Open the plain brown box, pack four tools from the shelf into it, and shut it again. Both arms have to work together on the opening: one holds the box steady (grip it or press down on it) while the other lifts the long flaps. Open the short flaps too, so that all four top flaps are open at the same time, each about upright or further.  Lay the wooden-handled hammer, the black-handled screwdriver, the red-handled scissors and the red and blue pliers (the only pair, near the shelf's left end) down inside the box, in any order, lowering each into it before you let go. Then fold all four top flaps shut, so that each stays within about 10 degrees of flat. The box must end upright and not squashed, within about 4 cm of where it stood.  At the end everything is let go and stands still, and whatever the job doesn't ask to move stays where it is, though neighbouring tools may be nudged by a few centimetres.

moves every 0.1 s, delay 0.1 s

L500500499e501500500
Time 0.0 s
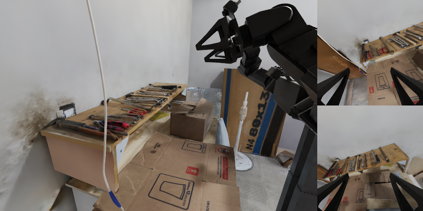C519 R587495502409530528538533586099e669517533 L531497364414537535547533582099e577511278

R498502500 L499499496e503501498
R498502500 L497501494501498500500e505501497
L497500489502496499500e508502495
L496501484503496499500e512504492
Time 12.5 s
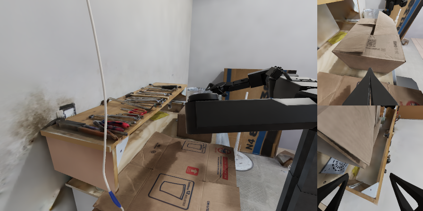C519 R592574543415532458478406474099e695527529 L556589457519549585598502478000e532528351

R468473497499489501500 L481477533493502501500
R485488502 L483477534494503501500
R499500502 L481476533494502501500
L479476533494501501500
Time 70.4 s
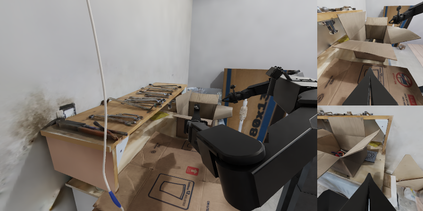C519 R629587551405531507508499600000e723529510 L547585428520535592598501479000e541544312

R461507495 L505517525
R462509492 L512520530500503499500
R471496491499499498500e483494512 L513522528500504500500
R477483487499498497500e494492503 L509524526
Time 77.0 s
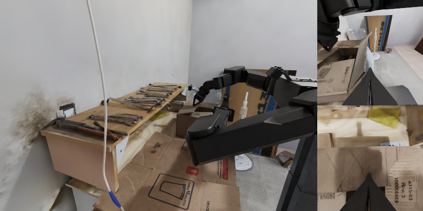C519 R563587510458588520542500591000e645523533 L594578459544527586589502454000e533552354

R504478496500496502500 L468483543487496505500
R507456501500494503500 L475489548487498505500
R520461521502487510500 L477505548487497503500
R534484536501482513500 L473516548487495503500
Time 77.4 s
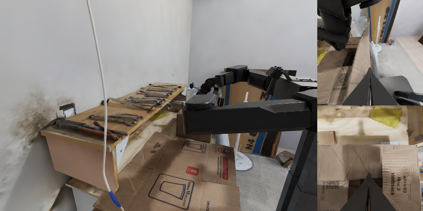C519 R564578510453587515533501594000e654522534 L585573473540546579589503454000e533537366

R554507552499485510500 L473524546487495502500
R550509554500484510500 L477528546488496502500
R546506558501485511500 L479534535492496500500
R547508563501487511500 L477541523495496498500
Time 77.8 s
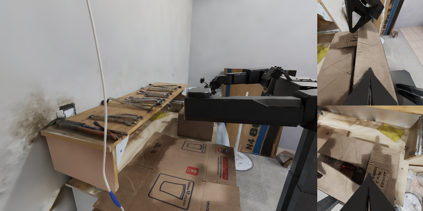C519 R581575524434575496500505600000e688526531 L580580490535559572589504454000e537534383

R545513561500487510500 L479532509496495498500
R541517559501487510500 L482522502496494498500
R525538541501486509500 L491492497
R513557525501486508500 L492475495500498499500
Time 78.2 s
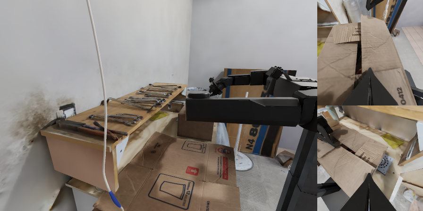C519 R596578542423560477472501596000e699528527 L575588493534562571590501456000e538536387

R504547507500491501500 L483474478503497497500
R496519500499497497500 L477481460506496494500
R495499498 L465497444505493493500
R496498499 L465503441505493494500
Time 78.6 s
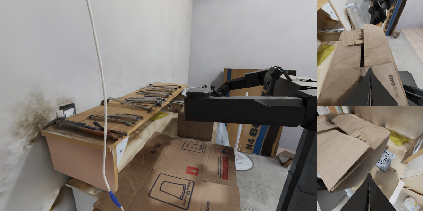C519 R600593546424558470463500593000e692528530 L570579485532557576591504458000e535533377

R497499498 L475506441506496494500
R496499498 L475506442506496495500
R496499498 L474510448506495495500
R497499498 L475515454506495495500e502512448
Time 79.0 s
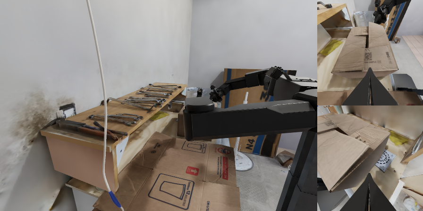C519 R600592547424558470463500593000e692528530 L561579467532548582593502463000e531536354

R497500498 L486537473505495495500e503524472
R498500498 L493556487503495496500
L500547493500497494500
L496526495497498497500
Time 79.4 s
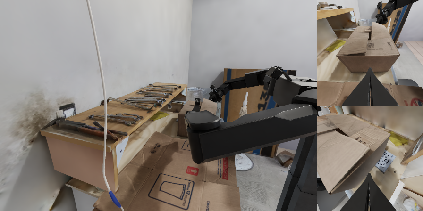C519 R599592546424558470463500593000e692528530 L555587456529537588595503468000e532543341

L492504499
L491501500
L492502500
L492502500
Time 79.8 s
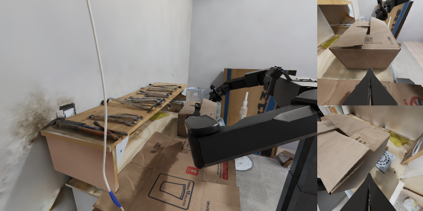C519 R599592546424557470463500593000e692528530 L556593455530538588595499468000e532547341

L494502500
L496501500
L498501500
hold
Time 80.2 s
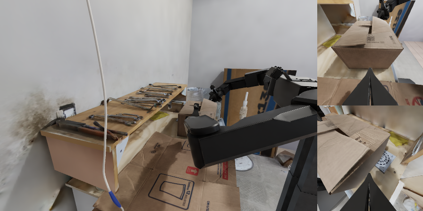C519 R599592546424557470463500593000e691528530 L555594455529538588595500469000e532547342

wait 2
R495504497 L505503508
R489508494 L511506518500499500500
R487511489500498499500 L519508525
R488514485499497498500 L525510525500501499500
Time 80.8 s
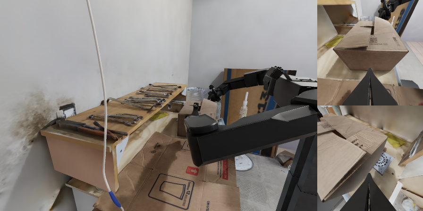C519 R596592547423556472464498593000e690527530 L555593459526538589596501471000e532548345

R492511483499498498500 L518510520
R495508480 L514508516
R497505477 L510505515
R498504478 L510504514
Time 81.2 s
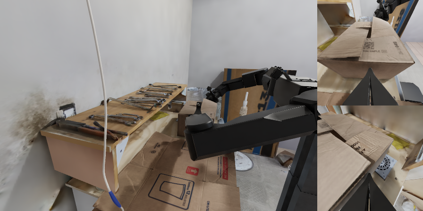C519 R591594543423557471463497593000e687527531 L561595467527538589596501471000e532550353

R501497479497497499500 L509497509
R502490479496496500500 L509490508
R497490477496496501500 L502490508501502498500
R494494476497497501500 L495492508501504498500
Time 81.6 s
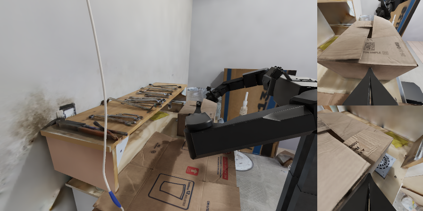C519 R591594543424559475467497594000e688527531 L560595468525540588596502472000e532550355

R489496475497497501500 L484493509501503498500
R486496472497497501500 L476493509501501498500
R485497472497496501500 L474494509501500497500
R484497472497495501500 L475495509501499497500
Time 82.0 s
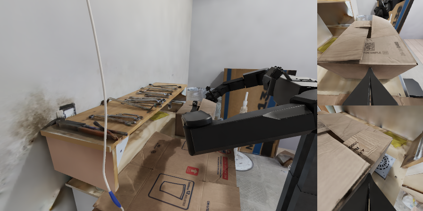C519 R589593542423560478471498596000e688527531 L555595469531540586594502465000e532548355

R488503475497495501500 L485500509501498497500
R492508476498494501500 L495505508501498497500
R495511477498494500500 L504509506500500497500
R496511478498494499500 L507511505
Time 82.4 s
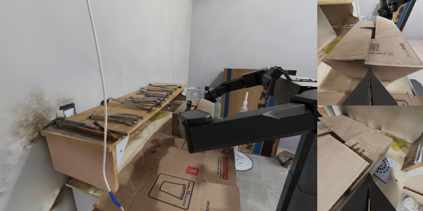C519 R586593541421557479472497596000e686527532 L547594470530539587594503467000e532547356

R500509485497494499500 L505509498500501497500
R504507492497494499500 L501509490500501497500
R507506498498495498500 L499507485
R508505503499497498500 L498505483
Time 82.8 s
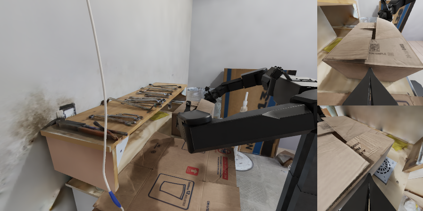C519 R586593541421556475468498595000e685528532 L547594469531537588594502466000e532547356

R511499513 L492500477
R514494520 L492494474
R517483525501502499514 L497482475499500499514
R519472523502503500513 L502471478500500499512
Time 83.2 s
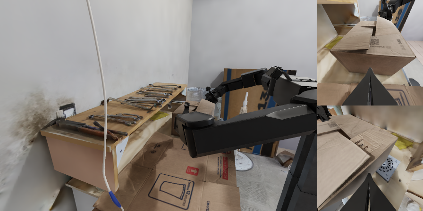C519 R590594541424557469463502593000e685528532 L544595463531538587594500466000e532546351

R521458517501504502535 L514458481501501498535
R526454510500504502525 L520451484501500497526e502471477
R525450504501503503538 L525446485502501497539e503468478
R524450499500502503526 L527447484501502497526
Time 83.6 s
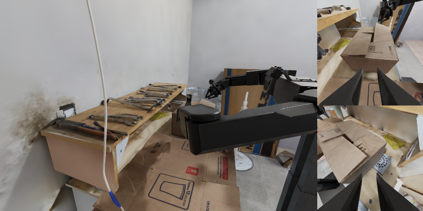C519 R598579546425560472465501594039e695527528 L545579456529539587595502468040e532537342

R514469496500500503515 L520470487500502496514
R506489498 L512488493501502497500
R504502498 L505500496500500496500
R504502499 L505501496500500496500
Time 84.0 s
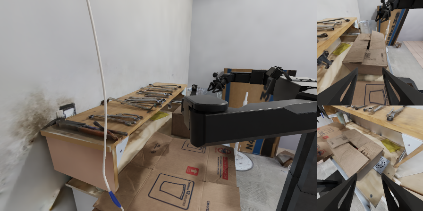C519 R601567546423557472466500594059e702528525 L550568454530538587594503466058e533530338

R504502499 L505501496500500497500
R504502499 L505501496499500497500
R504502499 L504501497499500497500
R503502500 L502501498
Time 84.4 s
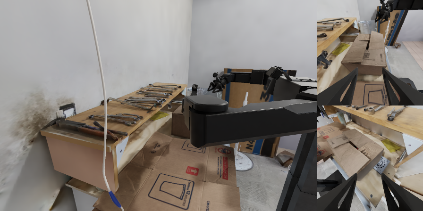C519 R602568546423557472466500594059e702529525 L551568453531538587594502466058e533530337

R502501500
hold
hold
hold
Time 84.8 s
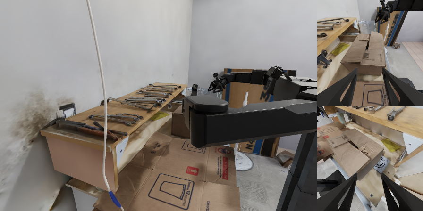C519 R602568546423557472466500594059e703529525 L551568453531538587594501466058e533530337

hold
hold
hold
hold
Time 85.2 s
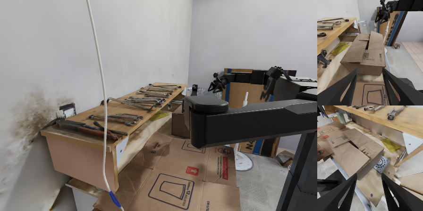C519 R602568546423557472466500594059e703529525 L551568453531538587594501466058e533530337

hold
hold
hold
hold
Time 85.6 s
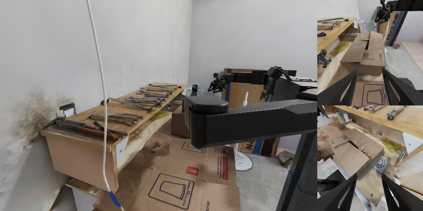C519 R602568546423557472466500594059e703529525 L551568453531538587594501466058e533530337

hold
hold
hold
hold
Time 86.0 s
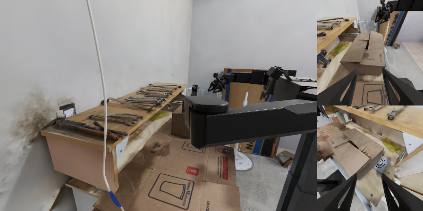C519 R602568546423557472466500594059e703529525 L551568453531538587594501466058e533530337

done
